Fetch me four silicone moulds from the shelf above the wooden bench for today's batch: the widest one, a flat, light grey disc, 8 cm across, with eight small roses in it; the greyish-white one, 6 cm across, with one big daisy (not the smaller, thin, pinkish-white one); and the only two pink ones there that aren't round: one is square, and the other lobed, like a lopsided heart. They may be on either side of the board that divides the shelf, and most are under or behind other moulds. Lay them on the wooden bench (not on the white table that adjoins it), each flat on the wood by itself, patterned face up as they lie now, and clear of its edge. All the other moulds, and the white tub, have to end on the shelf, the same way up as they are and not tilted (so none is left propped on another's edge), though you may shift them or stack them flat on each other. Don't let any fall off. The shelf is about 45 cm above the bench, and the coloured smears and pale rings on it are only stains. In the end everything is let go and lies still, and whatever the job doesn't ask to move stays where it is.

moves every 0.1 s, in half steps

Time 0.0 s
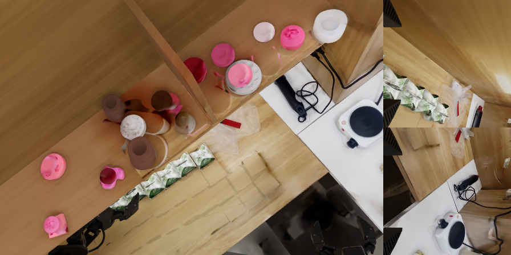C570 R544793260492558581600501510108e517781139 L379796289537558573589500455108e354780164

R486482518
R475462538501500502500
R459436565507494502500
R451428579508490500500
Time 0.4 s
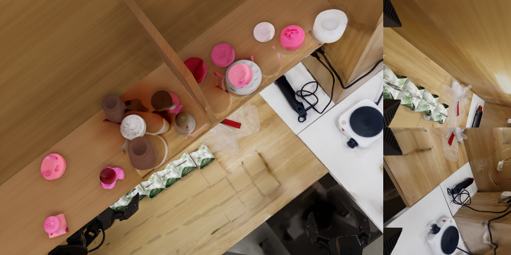C570 R539786268490558581599503510108e522783151 L379796289537558573589500455108e354780164

R446426585510484499500
R444424585513480501500
R449426582511482501500
R450426577509482502500
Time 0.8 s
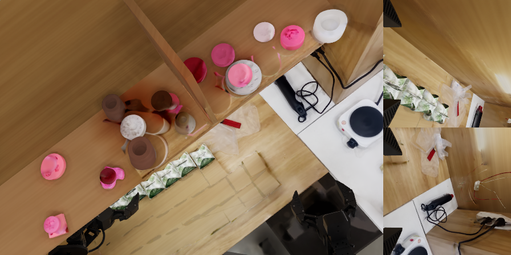C570 R527772285478551583597502524108e531783171 L379796289537558573589500455108e354780164

R455422570504486501500e608436585
R463414564502492499500e613418590
R457394563502494499500e608402608
R450368567502492499500e593392630
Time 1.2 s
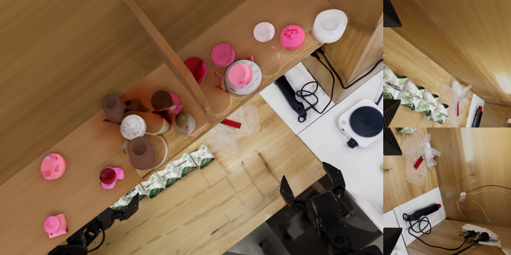C570 R519762295473550582595502530108e545773185 L379796289537558573589500455108e354780164

R445354564502494499500e577380641
R447346564e576362629
R450348559499498498500e574346606
R458364551497502497500e558346586
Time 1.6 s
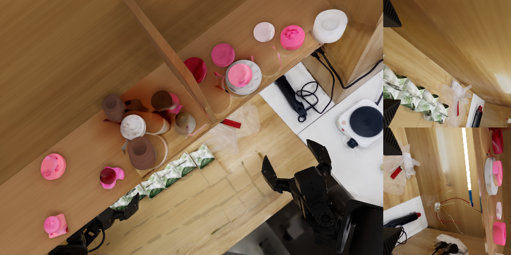C570 R508737305471550581595503532108e556751205 L379796289537558573589500455108e354780164

R468388542497504497500
R462400537
R462394535499500496500
R461392533499502496500e486388556
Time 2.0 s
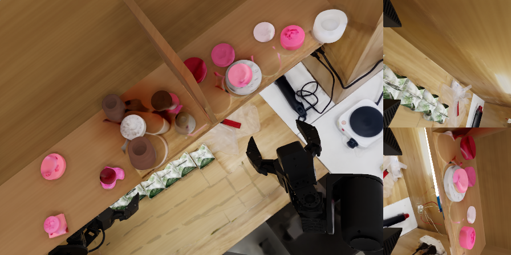C570 R500717313472553580595503531108e557729219 L379796289537558573589500455108e354780164

R461390533e478388547
R465392530499502498500
R467404525
R473416522
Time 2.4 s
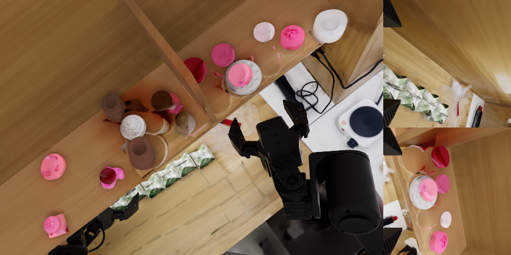C570 R494697318474554580595502530108e551711227 L379796289537558573589500455108e354780164

R485452512
R495482503
hold
hold
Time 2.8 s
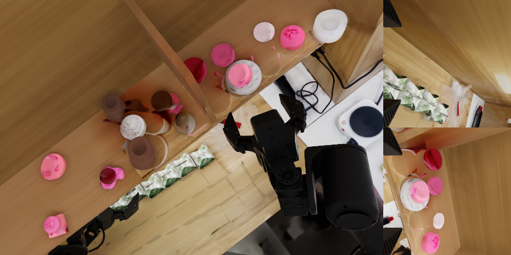C570 R492693319474553580595502530108e549706229 L379796289537558573589500455108e354780164

hold
R495510520499498498474
R488518540499494498474
R480520551498486501478
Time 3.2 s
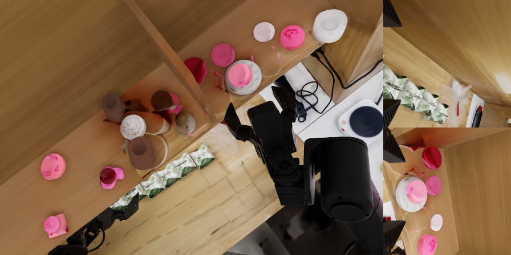C570 R491696325472554579594500533088e546706231 L379796289537558573589500455108e354780164

R483522554499480502490
R484520556499482502500e491488505
R483520552499486502500e501478498
R496512532501494498500
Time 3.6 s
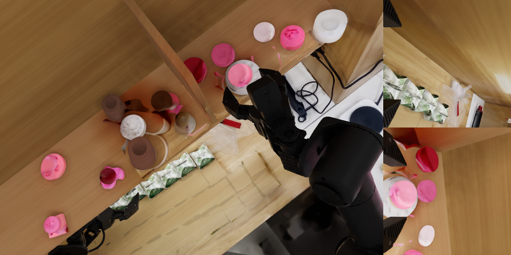C570 R487700336461554575589502545082e542704233 L379796289537558573589500455108e354780164

R497514526502508499500
R491514529500518500500
R480522526498516501500e484500510
R486514516500508500500e496494501
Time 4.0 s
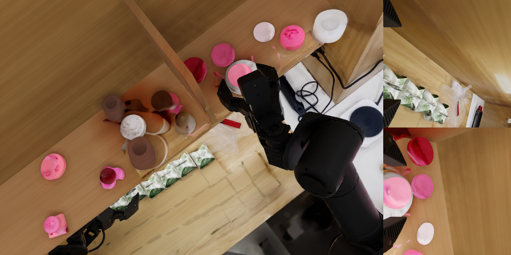C570 R485703341469554578593502536082e540705235 L379796289537558573589500455108e354780164

R499514513499506498500
R499510513500506500500
R494512510
R496514507500504500500
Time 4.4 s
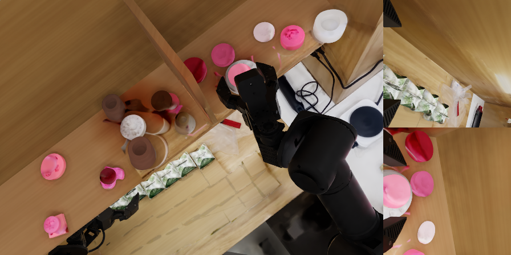C570 R485705343472554580595501532082e539706235 L379796289537558573589500455108e354780164

R498512509
R491514506500502500500
R494512508500504500500
R493510506
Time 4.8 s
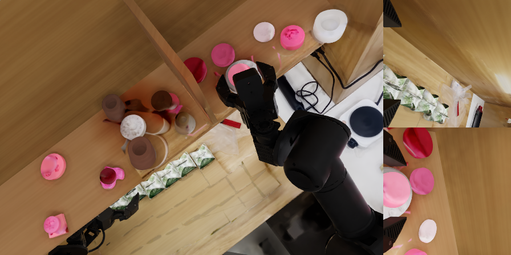C570 R485707345474553581596501529082e538707236 L379796289537558573589500455108e354780164

R494506502
hold
hold
hold
hold
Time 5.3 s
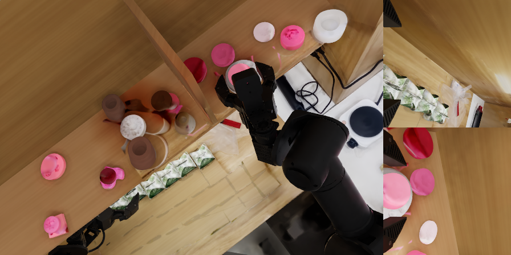C570 R484708345474554580596502529082e538707236 L379796289537558573589500455108e354780164

R500500500500500500461
R500500500500500500461
R500494500500500500469
R500488500500500500487
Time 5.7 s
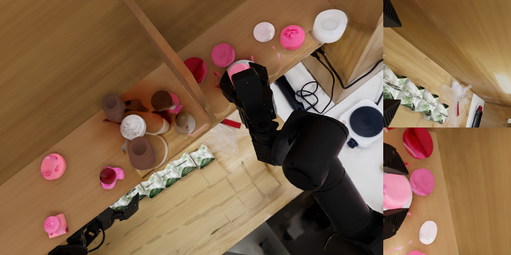C570 R484707345474554580596502529056e538707236 L379796289537558573589500455108e354780164

R500470500500500500488
R500458500500500500488
R500468500500500500488
R498488501
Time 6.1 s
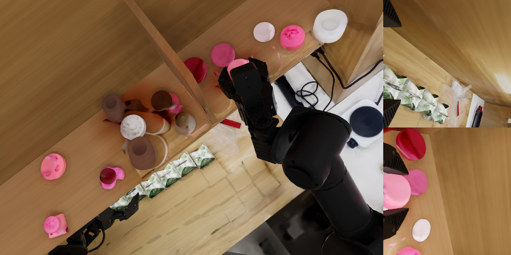C570 R484702345475554581596501529056e536703237 L379796289537558573589500455108e354780164

hold
hold
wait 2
R488498518
R476500535501498502490
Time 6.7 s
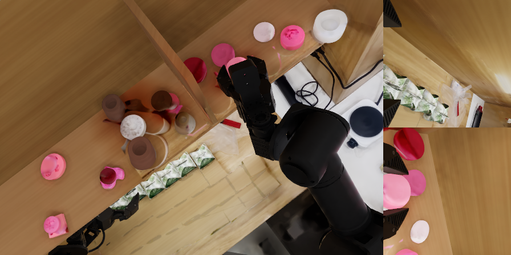C570 R483702348474554580595502530056e534701237 L379796289537558573589500455108e354780164

R470500541501488502490
R474500542500478500490
R480500541501482498490
R484502533501488498490
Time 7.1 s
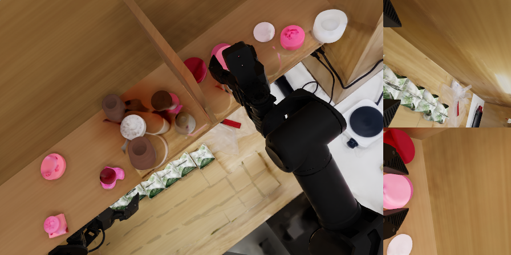C570 R476702356463553576590502543056e528696239 L379796289537558573589500455108e354780164

R484504527500490500490
R493500520500494500490
R495506514
R496510509502498499490
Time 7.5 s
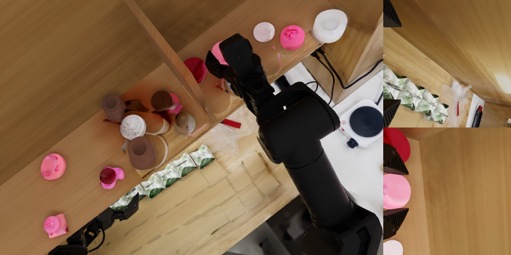C570 R474703359460553574588502547056e525693239 L379796289537558573589500455108e354780164

R496512507
R498514507
R495512505500498500490
R495514505
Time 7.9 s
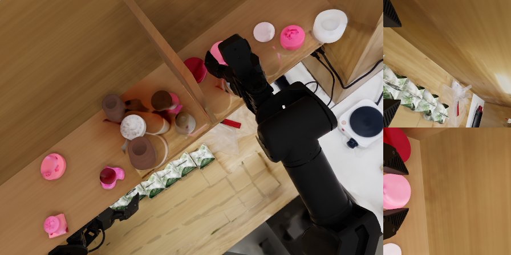C570 R473705360459553574588502548056e524694240 L379796289537558573589500455108e354780164

R498514507
R499508504
hold
hold
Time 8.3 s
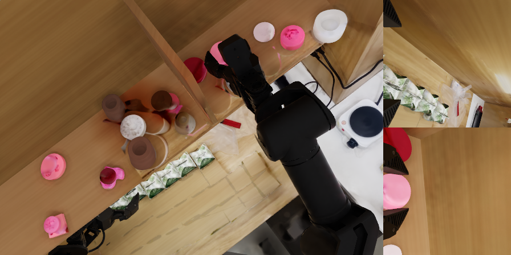C570 R473707361459553574588502548056e524695240 L379796289537558573589500455108e354780164

hold
R501498502500498500540
R501496502500498500540
R511478489499500498540
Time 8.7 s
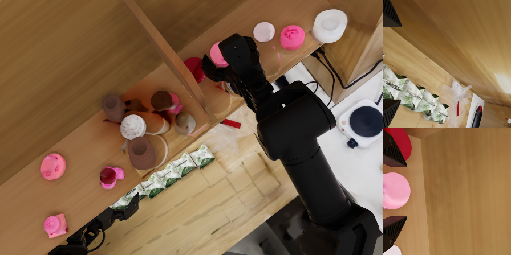C570 R473706361458554573587502548087e524694240 L379796289537558573589500455108e354780164

R518464474498500499527
R530466459496500499515
R538474448495498497507
R527486468
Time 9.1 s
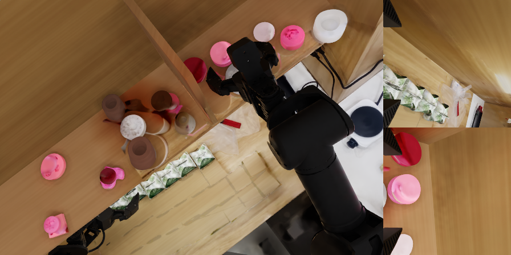C570 R479702353459557571587502549108e529692237 L379796289537558573589500455108e354780164

R522490473500506500500
R522498465498510499500
R524498465498510501500
R511498478
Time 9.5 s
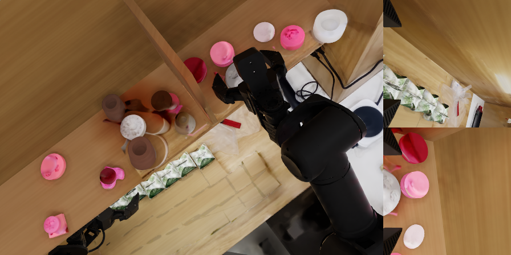C570 R484701347465558574591501542108e534694236 L379796289537558573589500455108e354780164

R507502481498504501500
R509502481498506501500
R507500481498504501500e520498489
R507502486498504501500e520494489
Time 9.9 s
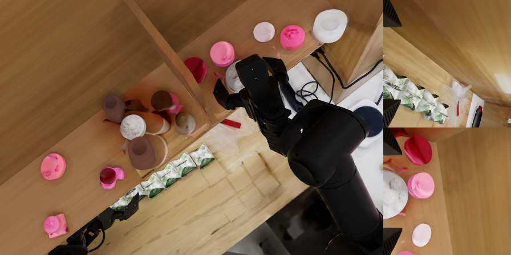C570 R485701344467559574592503539108e536695235 L379796289537558573589500455108e354780164

R512502491499506498500
R507502488
R505502488500504500500
R507500488
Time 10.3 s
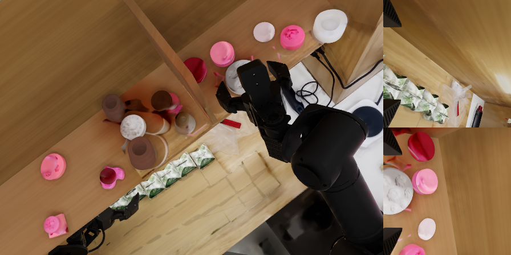C570 R487702341471559575594501535108e539695234 L379796289537558573589500455108e354780164

R502500491
Re507490494
Re505490495
hold
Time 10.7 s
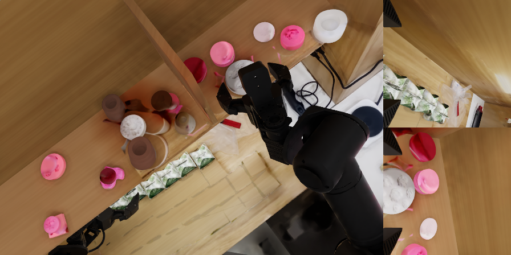C570 R488702341471559575594502535108e540695233 L379796289537558573589500455108e354780164

hold
hold
R494516510500502500500
R493530519
R490540517
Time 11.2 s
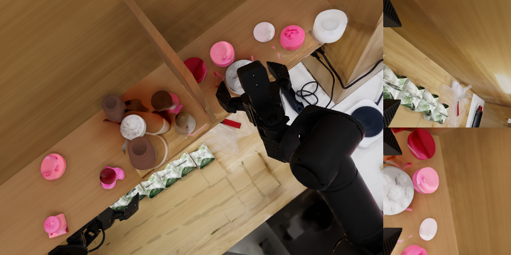C570 R487705343472559576594502534108e540697233 L379796289537558573589500455108e354780164

R491534513
R493526512
R494522510
R494518508
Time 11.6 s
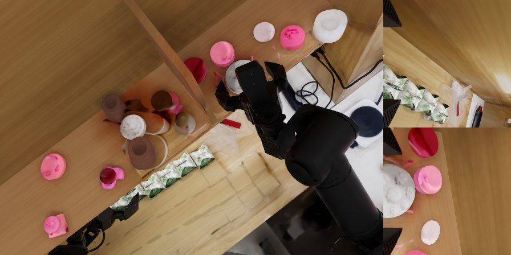C570 R486709345472559576594502534108e539699234 L379796289537558573589500455108e354780164

R496516507
R496516507
R496514507
R495514505
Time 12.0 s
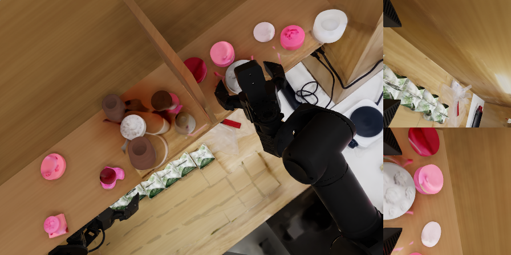C570 R485711347472559576594502534108e539700235 L379796289537558573589500455108e354780164

R495512505
R499508502
R498504501
hold
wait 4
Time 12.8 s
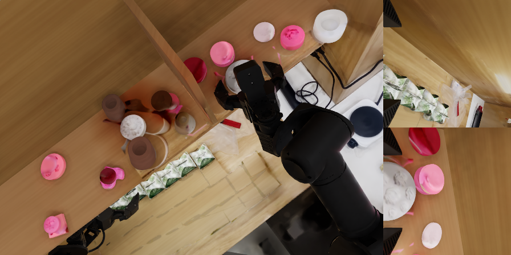C570 R485712347472559576594502534108e538701235 L379796289537558573589500455108e354780164

R500502500498500501465
R500502500498500501465
R500494500500500500470
R500486500500498500485
